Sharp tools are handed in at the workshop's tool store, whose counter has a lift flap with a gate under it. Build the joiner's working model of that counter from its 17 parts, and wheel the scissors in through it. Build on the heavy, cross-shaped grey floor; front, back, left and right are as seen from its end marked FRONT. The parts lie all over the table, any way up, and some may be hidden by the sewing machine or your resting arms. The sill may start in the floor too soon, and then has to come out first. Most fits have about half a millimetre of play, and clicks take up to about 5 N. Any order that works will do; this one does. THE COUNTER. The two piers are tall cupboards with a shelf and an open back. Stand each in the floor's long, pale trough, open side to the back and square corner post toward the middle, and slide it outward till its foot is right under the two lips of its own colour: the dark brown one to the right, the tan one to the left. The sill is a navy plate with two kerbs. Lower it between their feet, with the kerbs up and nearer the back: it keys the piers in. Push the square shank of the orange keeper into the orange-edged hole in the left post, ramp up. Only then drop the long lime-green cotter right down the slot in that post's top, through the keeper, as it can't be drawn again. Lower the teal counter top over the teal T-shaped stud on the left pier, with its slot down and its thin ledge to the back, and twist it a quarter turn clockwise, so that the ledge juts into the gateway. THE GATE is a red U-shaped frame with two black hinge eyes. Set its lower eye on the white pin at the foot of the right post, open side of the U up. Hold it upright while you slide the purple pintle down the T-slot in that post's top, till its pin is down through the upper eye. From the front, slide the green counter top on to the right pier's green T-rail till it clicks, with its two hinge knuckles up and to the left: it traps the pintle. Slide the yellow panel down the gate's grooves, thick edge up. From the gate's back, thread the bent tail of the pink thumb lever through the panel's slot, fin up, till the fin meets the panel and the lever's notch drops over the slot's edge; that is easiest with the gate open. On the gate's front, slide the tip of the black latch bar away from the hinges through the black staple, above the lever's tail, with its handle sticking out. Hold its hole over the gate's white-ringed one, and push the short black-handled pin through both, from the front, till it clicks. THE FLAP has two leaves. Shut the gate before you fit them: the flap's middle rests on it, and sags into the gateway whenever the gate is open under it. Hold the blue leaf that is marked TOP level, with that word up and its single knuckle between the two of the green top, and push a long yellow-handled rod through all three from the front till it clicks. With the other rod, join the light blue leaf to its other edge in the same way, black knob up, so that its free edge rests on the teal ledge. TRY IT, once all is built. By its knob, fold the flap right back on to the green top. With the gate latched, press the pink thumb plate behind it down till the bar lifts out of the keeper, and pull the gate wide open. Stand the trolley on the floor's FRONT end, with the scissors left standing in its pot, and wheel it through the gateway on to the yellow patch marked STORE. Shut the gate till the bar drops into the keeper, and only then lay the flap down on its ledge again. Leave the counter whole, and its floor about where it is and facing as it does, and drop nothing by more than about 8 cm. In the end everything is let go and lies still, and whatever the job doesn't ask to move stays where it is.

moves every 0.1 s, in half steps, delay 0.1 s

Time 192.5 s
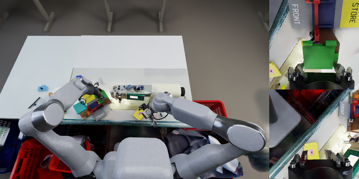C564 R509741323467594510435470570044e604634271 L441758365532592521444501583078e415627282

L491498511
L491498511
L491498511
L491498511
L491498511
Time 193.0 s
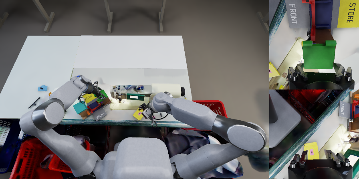C564 R509741323467594510435470570044e604634271 L440758367532592521444501583078e415628283

L489498513
L489498513
L491498511
L491498511
L491498511
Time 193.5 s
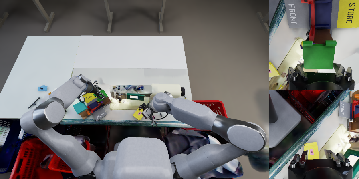C564 R509741323467594510435470570044e604634271 L439758367533592520444502583078e414628284

L491498511
L500500500500500500490
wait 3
L500498500500500500514
L500498500500500500511
L500498500500500500509
hold
hold
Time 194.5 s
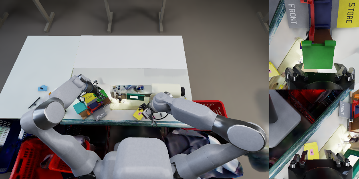C564 R509741323467594510435470570044e604634271 L439758367533592520444502583087e415628284

hold
L494482495
L489468493
L493460469503502516460
L501464444503506532460
L520486432501510538460
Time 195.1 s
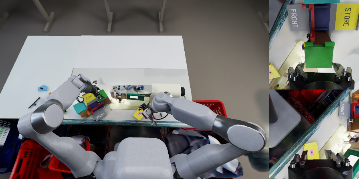C564 R509741323467594510435470570044e604634271 L437753364526594521445497583067e417624279

L524512436501510536460
L520528460500506520460e513492491
L511530485499502506467e469512507
L504518500498500498483
L504510496
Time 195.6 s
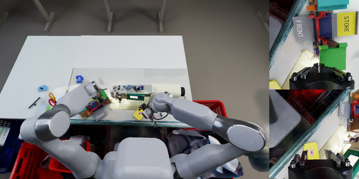C564 R509741323467594510435470570044e604634271 L440756355508597521451486586001e425618274

hold
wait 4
L498502502
L495502506
L493502507
L495500508e476508500
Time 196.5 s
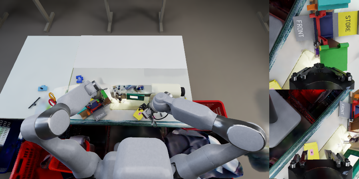C564 R509741323467594510435470570044e604634271 L440757355508598520451487586000e424619276

L495500508e474510500
L497498510
L495498512
L493498509
L495498506
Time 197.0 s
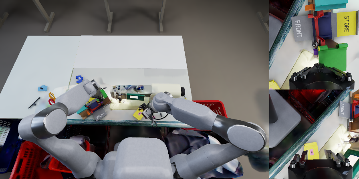C564 R509741323467594510435470570044e604634271 L439757357509598519451487586000e421621276

hold
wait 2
L503486494
L505474484
L514454481493496489500
L522444480484490476500
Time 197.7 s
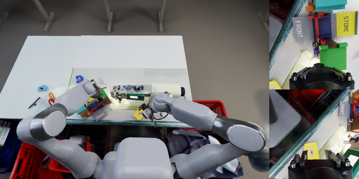C564 R509741323467594510435470570044e604634271 L440754354510598518451490586000e420620275

L531440487472480459540
L544440484463476446540
L548450484457470444540
L552458479455468444540
L558468475453466446540
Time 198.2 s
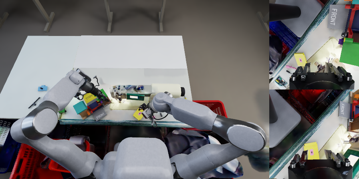C564 R509741323467594510435470570044e604634271 L453739347549587493441539571046e411625276

L563476471451464447533e482536541
L565488468450464451517e491532537
L564498464448462455506
L568506458446460455500
L570510456446458457500
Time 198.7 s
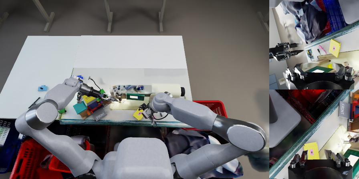C564 R509741323467594510435470570044e604634271 L470733340586549486455586523084e404635285

L566526456443456461500
L564536456443456461500
L556554459441456465500
L550564462441454469500
L539574469438452472500
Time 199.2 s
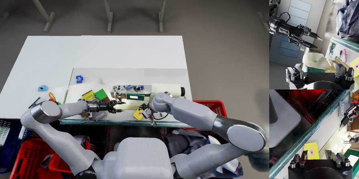C564 R509741323467594510435470570044e604634271 L486739334598514512491594466084e399647292

L531580471438452472500
L526584474438452476500e471596534
L526582476436452478500e470596523
L528574478437454482500
L528576476437454484500
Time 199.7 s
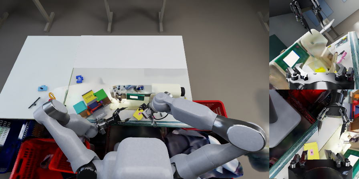C564 R509741323467594510435470570044e604634271 L492760332586511550534561428084e395668302

L528570476441458489500e498572520
L528566474445464491500e493564511
L526552482453468492500
L528550482454472496500
L526544484458474496500e505532509
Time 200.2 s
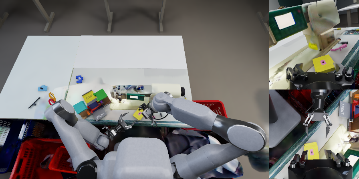C564 R509741323467594510435470570044e604634271 L495779329564536568565521427084e397683308

L526536484462478497500e494534499
L517528489470482497500
L517516493478488498500
L513508493488494499500
L510498497e492510495
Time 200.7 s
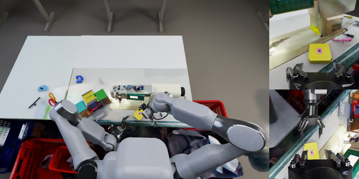C564 R509741323467594510435470570044e604634271 L498788327553554566577501437084e398688310

L504500496e491510493
hold
hold
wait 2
L510506505
L515512513
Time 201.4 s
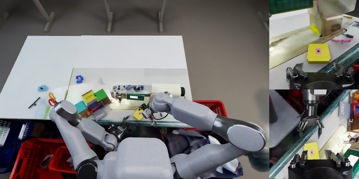C564 R509741323467594510435470570044e604634271 L499788327553554565577501437084e398689309

L515516517
L513514517e498518500
L507508511e492514495
L499504506
hold
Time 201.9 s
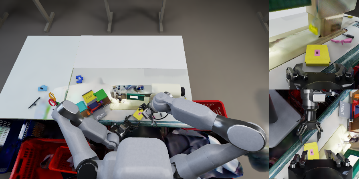C564 R509741323467594510435470570044e604634271 L502790330553554565577500436084e399692310

hold
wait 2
L498502502500500500460
L500500500500500500460
L500500500500500500460
L500500500500500500460
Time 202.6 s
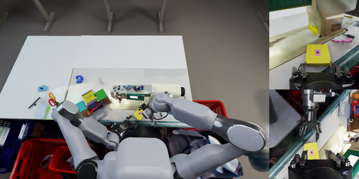C564 R509741323467594510435470570044e604634271 L502790330553554565577500437064e399692310

L500500498500500500460
L500500498500500500460
L500482500
L500464500
L486448505510518499490
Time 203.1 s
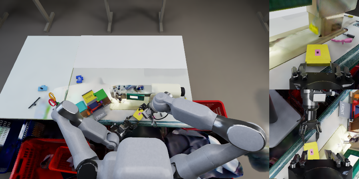C564 R509741323467594510435470570044e604634271 L502789329553555565578500437065e397690309

L471444509520534498490
L442456517526536502490
L440458521528538504490
L436456522527540508490
L436452524529542513490
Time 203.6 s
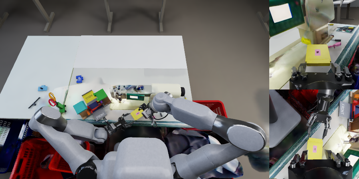C564 R509741323467594510435470570044e604634271 L495778329573545552552512416065e384673293

L429446528533548517490e464426404
L423442529534552523490e472432405
L414434537537552531490
L413428532539556540490
L411426532538554548490e519418425
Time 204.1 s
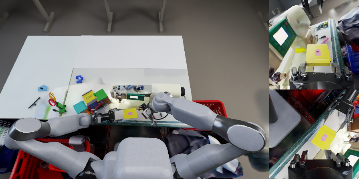C564 R509741323467594510435470570044e604634271 L478765330583550525502541409065e379653272

L411426532537550554490e517430421
L415422533535542559490
L417420531534536563490
L417422525534530569490e553424422
L418424523534522571490e553436418
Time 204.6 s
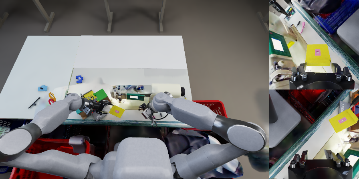C564 R509741323467594510435470570044e604634271 L455750335553583513443547433065e391632256

L426420519532516571490
L424422517531508575490
L422426515531498575490
L423430511529492575490
L414444518521494554490
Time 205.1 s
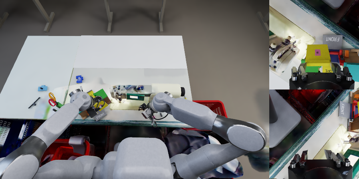C564 R509741323467594510435470570044e604634271 L432732340492593536418514445065e411615241

L407458526513496533490
L425508531507494515490
L459552534
L485560515e479510556
L494540499e485508531
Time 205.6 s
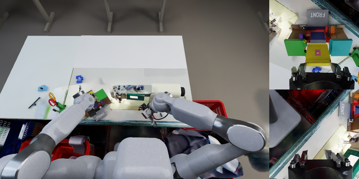C564 R509741323467594510435470570044e604634271 L416732348472586543418501443065e419612243

L498516498
L500506498
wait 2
L500504500
L500506500498502498490
L500508500
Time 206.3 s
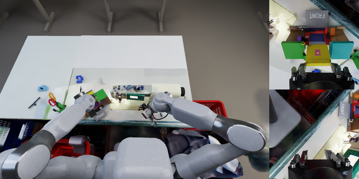C564 R509741323467594510435470570044e604634271 L416736348472586542418501443065e417613247

L498508500
L498510500
L498510500
L500512498
L500510500
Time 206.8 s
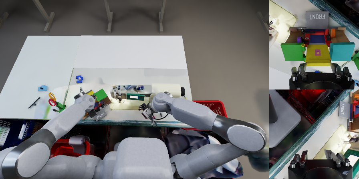C564 R509741323467594510435470570044e604634271 L416738348473587542417501444065e417614249

L500512498
L500512498
L500508498
L500508498
L500510500
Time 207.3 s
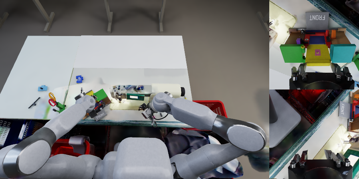C564 R509741323467594510435470570044e604634271 L416740348473587542417501444065e417614250

L500512498
L500510498
L500510498
L498512498
L498512498
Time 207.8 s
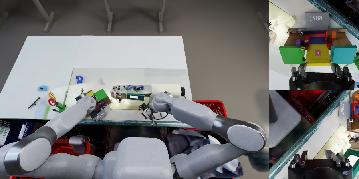C564 R509741323467594510435470570044e604634271 L416742348473587542417501444065e416614252

L500510498
L500510500
L500512500
L500512498
L500510498
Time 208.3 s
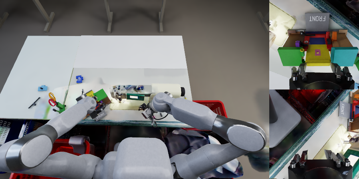C564 R509741323467594510435470570044e604634271 L416745348473587542417501444065e416615254

L500510498
L500512500
L500512498
L500510498
L500510498
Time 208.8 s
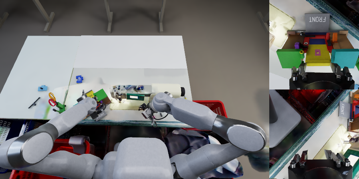C564 R509741323467594510435470570044e604634271 L416747348473587542417501444065e416615256

L500512500
L500512498
L500510498
L500510498
L500512500
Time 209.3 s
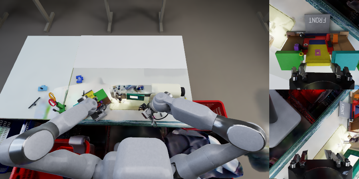C564 R509741323467594510435470570044e604634271 L416749348473587542417501444065e416616258

L500512498
L500510498
L500510498
L500512500
L500512500
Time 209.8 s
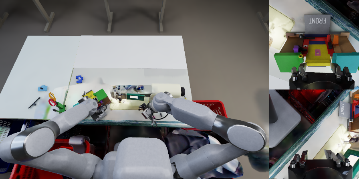C564 R509741323467594510435470570044e604634271 L416752348473587542417501444065e416616260

L500510498
L500510498
L500512500
L500512500
L500510498
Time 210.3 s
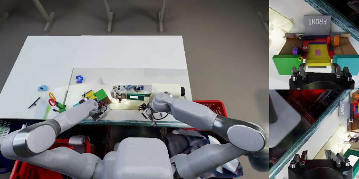C564 R509741323467594510435470570044e604634271 L416754348473587542417501444065e415617262

L500510498
L500510500
L500512500
L500510500
L500506498
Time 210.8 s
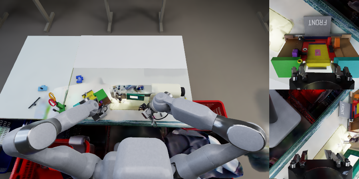C564 R509741323467594510435470570044e604634271 L416756348473587542417501444065e415618264

hold
hold
hold
L500502498500500500514
L500502498500500500511
L500500500500500500509
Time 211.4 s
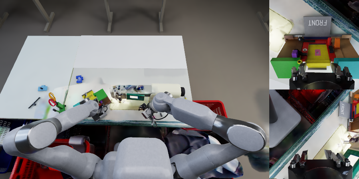C564 R509741323467594510435470570044e604634271 L416757347473587542417501444069e415618265

hold
hold
hold
L505484492
L509468485
L509464493510518501460
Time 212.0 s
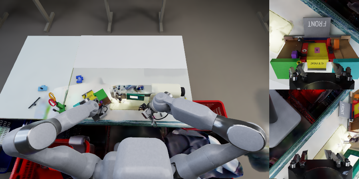C564 R509741323467594510435470570044e604634271 L417756346473587541417501444074e415618263

L506468503520536502460
L498480496520542500468
L496484498520544500487
L492486497516544501500
L490486499514544503500
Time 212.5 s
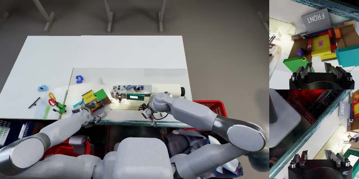C564 R509741323467594510435470570044e604634271 L419750347491578561403506478033e409617249

L488482503510548505500
L487482507507550507500
L485490515503556510500
L489502515497562514500
L487514513486564519500
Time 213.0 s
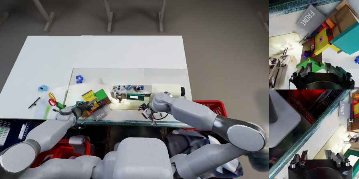C564 R509741323467594510435470570044e604634271 L420748348520576562405500530032e405619245

L489522509478566524500
L493522513469564529500
L497520514463560533500
L500522518472542526500
L504528518480524520500
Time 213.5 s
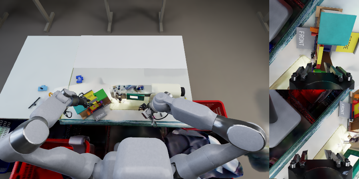C564 R509741323467594510435470570044e604634271 L420754348527593525436498577032e410620264

L503522506487510511500
L504506504496504504500
hold
hold
hold
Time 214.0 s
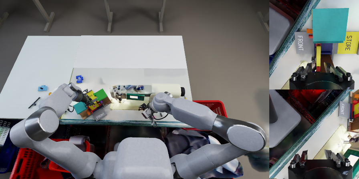C564 R509741323467594510435470570044e604634271 L420757349523596516443500582032e415621273

L500506504
L502514504
L506520505
L508524505
L508520505
L508516503
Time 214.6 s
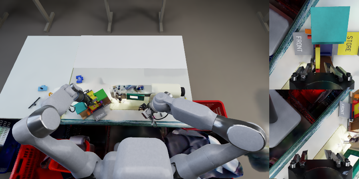C564 R509741323467594510435470570044e604634271 L420761350522596516443499582032e415623275

L506508503
L504504502
hold
hold
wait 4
L500500500500500500468
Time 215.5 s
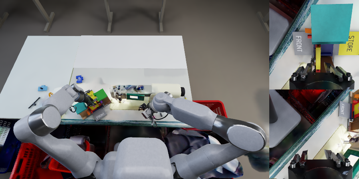C564 R509741323467594510435470570044e604634271 L421763350522596516443500582032e415623277

L500500500500500500468
L500500500500500500479
L500500500500500500489
L500500500500500500489
L500500500500500500489
L503500492500482500490
L505502484500462500490
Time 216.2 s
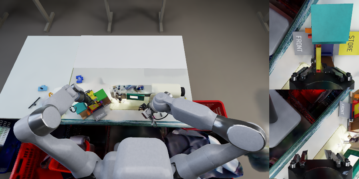C564 R509741323467594510435470570044e604634271 L421763350522596517441500580012e415623276

L508502479500452500490
L510502477500450500490
L514502477500452500490
L514500479500456502490
L516500481500458502490
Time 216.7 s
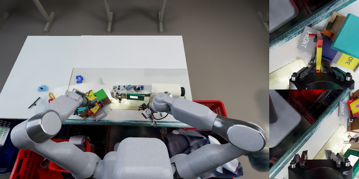C564 R509741323467594510435470570044e604634271 L423763346513596524412500548012e419619271

L516502483500460500490
L517502485500464500490e505492486
L517502487500464500490e503494488
L519500490500464500490
L519500490500466500490
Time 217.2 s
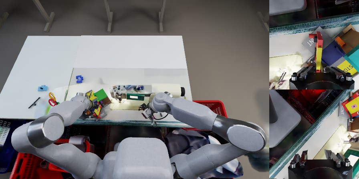C564 R509741323467594510435470570044e604634271 L426763343503596527401500512012e422616268

L519502492500466500490e504498496
L519502494500466500490e494500497
L520500496502466498490
L520500496502468500490
L520502498500468500490e499504508
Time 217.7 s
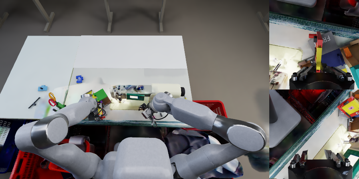C564 R509741323467594510435470570044e604634271 L430763341494596527402500479012e426616268

L518502500500466500490e485508511
L520502502500464498490
L520502502500466500490
L516502503500472500490e488510517
L512502503500478500490e471514513
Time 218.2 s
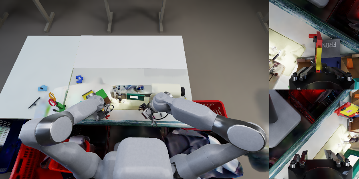C564 R509741323467594510435470570044e604634271 L434763341486596524414500449012e428616271

L508500503500488498490
L504500502
hold
hold
L500500500500500500514
L500500500500500500511
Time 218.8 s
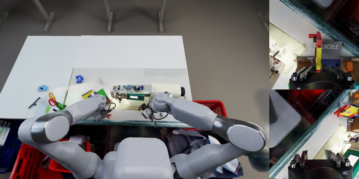C564 R509741323467594510435470570044e604634271 L435763341484596523418500442012e424618272

L500500500500500500508
Le484506499
Le484506499
hold
hold
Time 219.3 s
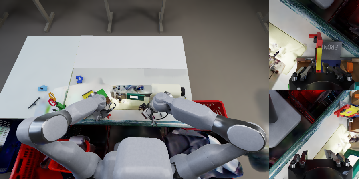C564 R509741323467594510435470570044e604634271 L436763341484596523418501442021e423618272

hold
hold
R515524507509484495472
R529548513515466489472
R539572512516456483481
R545580516518450480500
